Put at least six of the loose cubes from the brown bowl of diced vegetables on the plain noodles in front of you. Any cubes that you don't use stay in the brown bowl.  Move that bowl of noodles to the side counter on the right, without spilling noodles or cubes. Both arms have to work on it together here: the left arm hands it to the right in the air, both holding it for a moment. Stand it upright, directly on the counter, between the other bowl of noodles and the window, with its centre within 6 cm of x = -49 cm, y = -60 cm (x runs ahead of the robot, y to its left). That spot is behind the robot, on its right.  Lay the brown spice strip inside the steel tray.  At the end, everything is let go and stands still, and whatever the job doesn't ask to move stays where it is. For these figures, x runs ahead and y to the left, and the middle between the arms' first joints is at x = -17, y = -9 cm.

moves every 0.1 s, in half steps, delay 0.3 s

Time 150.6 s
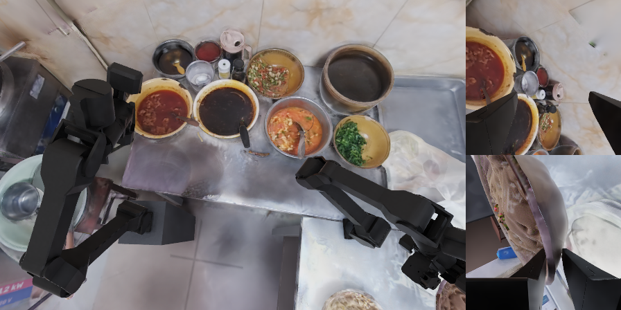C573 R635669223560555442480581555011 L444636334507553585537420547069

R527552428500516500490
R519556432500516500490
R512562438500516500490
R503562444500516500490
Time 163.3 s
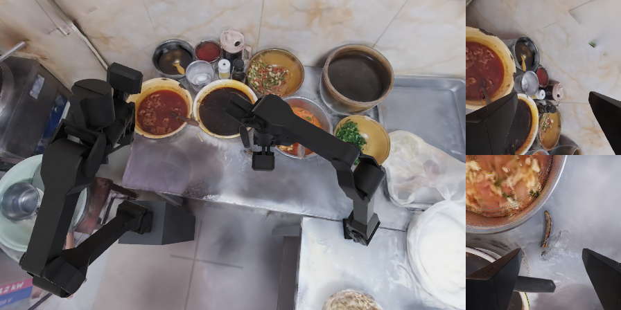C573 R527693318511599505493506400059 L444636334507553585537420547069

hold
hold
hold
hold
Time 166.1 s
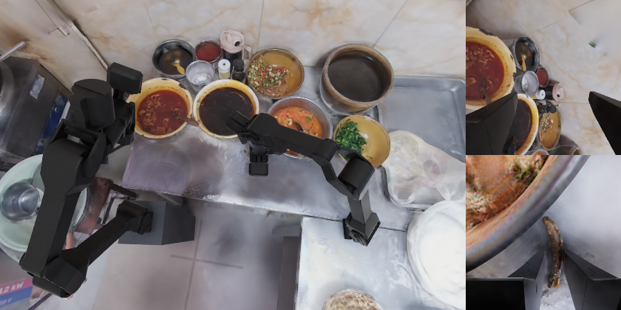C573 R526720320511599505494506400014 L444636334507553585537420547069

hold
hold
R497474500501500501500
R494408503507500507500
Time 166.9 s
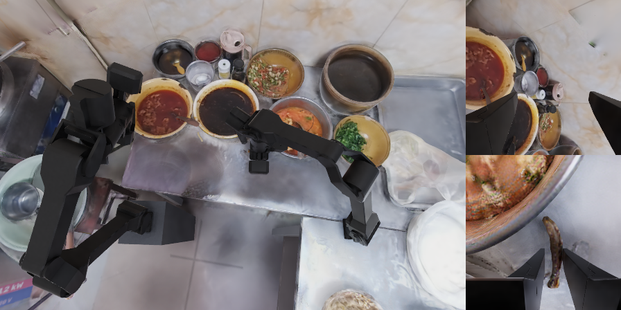C573 R525709320507599508493508401014 L444636334507553585537420547069

R516444488505500506500
R503490497
hold
hold
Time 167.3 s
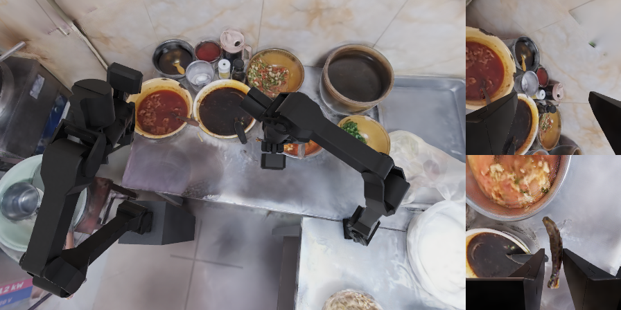C573 R529677317498599516493516402014 L444636334507553585537420547069

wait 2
R503498506500502500500
R513498523500508500500
R527498545501516501500
R543502569503524503500
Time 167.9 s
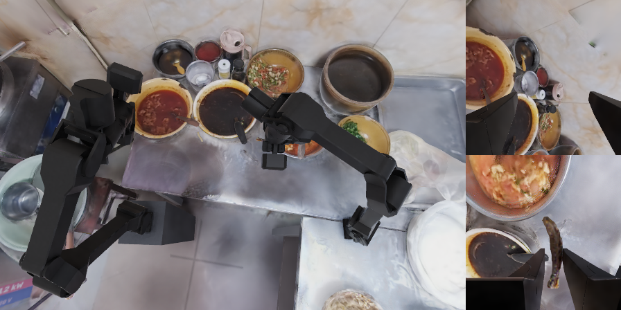C573 R529677317498599517492516402014 L444636334507553585537420547069

R560500586504530504500
R578500599505536506500
R600500609507542505500
R621500612507546505500
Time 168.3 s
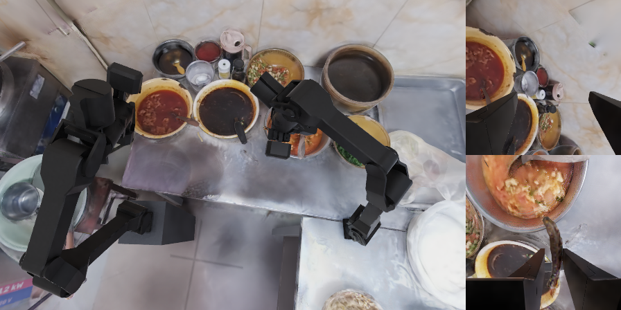C573 R536676327498598518480517404014 L444636334507553585537420547069

R643498609507548505500
R661498603508550503500
R678498591510552502500
R693500575510554502500
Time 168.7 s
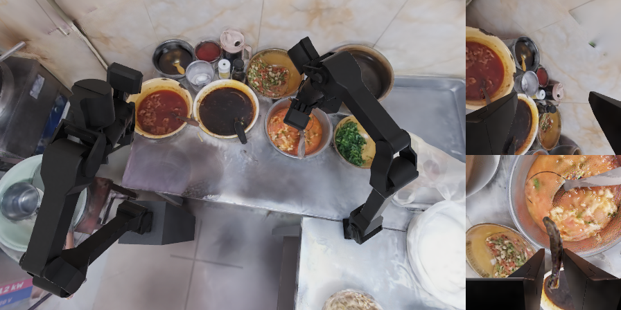C573 R557677349501597522452520415014 L444636334507553585537420547069

R704498557508554500500
R708498537508552500500
R703498517510550499500
R694500498509546498500
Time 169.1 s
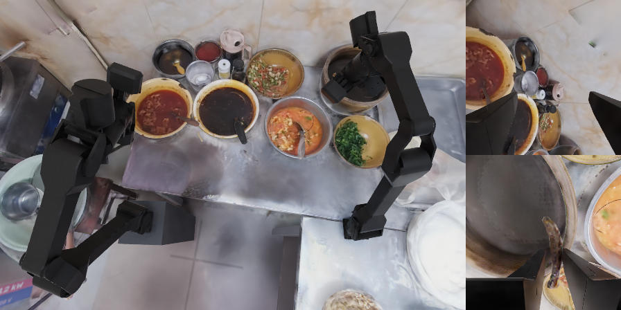C573 R594677366509596526424524440014 L444636334507553585537420547069

R681500483509542498500
R663500472506538497500
R639500467504534499500
R609498469504526499500
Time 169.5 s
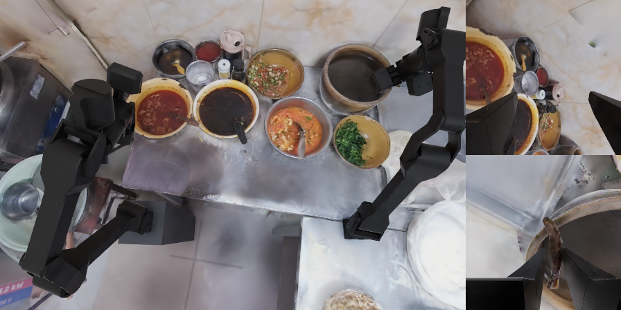C573 R634677368519594527408527471014 L444636334507553585537420547069

R581500473503520497500
R545500484501510499500
R516500494
hold
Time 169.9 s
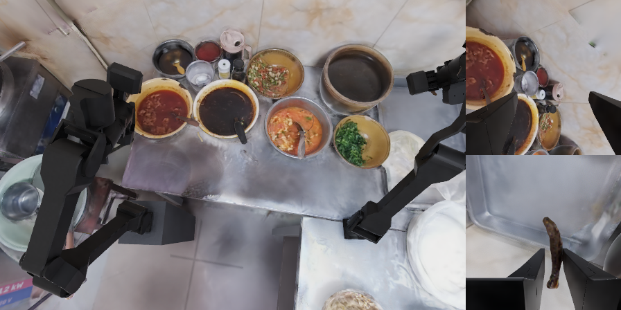C573 R661677362526593525405529492014 L444636334507553585537420547069

hold
hold
hold
hold
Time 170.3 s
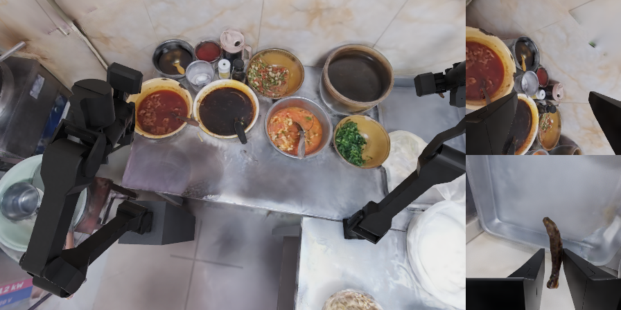C573 R665677360527593525405529495014 L444636334507553585537420547069

hold
R511520509500502500500
R535576527496504504500
R559644539490508507500
R570686537488508508500
R560678525488508508500
R539624511491506505500
R517550504
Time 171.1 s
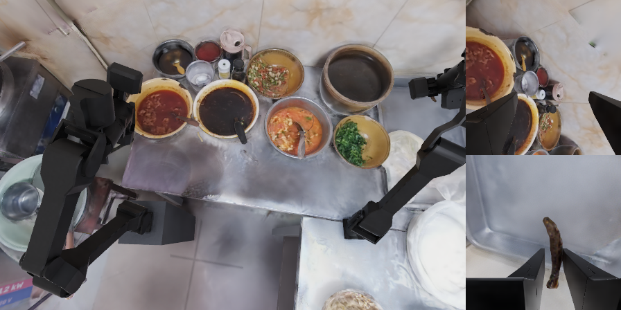C573 R672696365525595520404526497014 L444636334507553585537420547069

R504508502
hold
hold
hold
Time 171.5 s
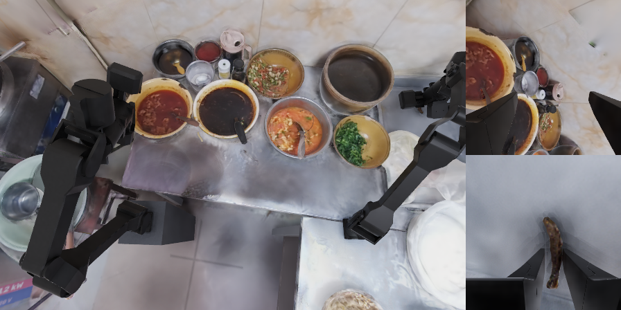C573 R679718367523596514403523499014 L444636334507553585537420547069

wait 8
R500496500500500500522
R500494500500500500522
R499494501501498499513
hold
hold
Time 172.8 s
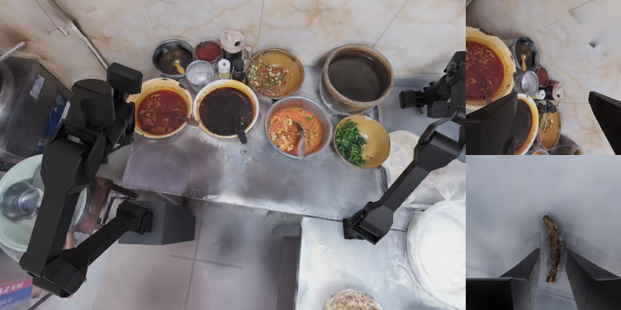C573 R679717367523596514403523499030 L444636334507553585537420547069

hold
hold
R497464497503500500500
R488390481507500496500
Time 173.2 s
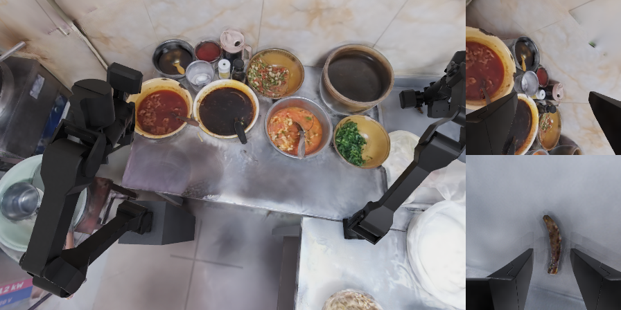C573 R679717367523596515403524499035 L444636334507553585537420547069

R475332466510500493500
R474354467510500493500
R487432482504500496500
R497490494
hold
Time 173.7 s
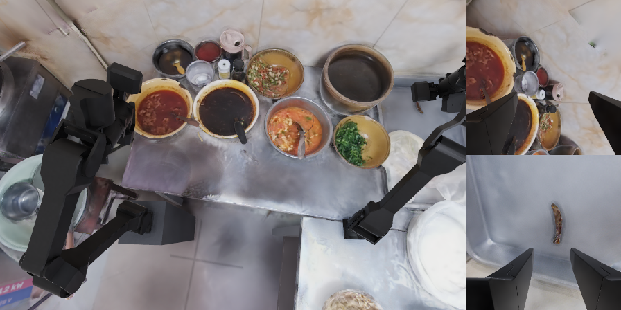C573 R676694363526594520404527500035 L444636334507553585537420547069

hold
hold
hold
hold
